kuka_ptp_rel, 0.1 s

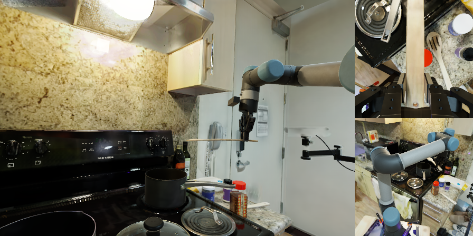R joints -208 -87 76 -74 -83 -81, 506 -88 345, 0 14 -99, 79 -61 -9, 23. Camera 61 598 400, 80 -59 2, -59 -80 4

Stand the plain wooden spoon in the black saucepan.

PTP_REL {A1 3.54, A2 1.15, A3 -1.24, A4 0.53, A5 -0.48, A6 4.23}
GRIP(0.0)
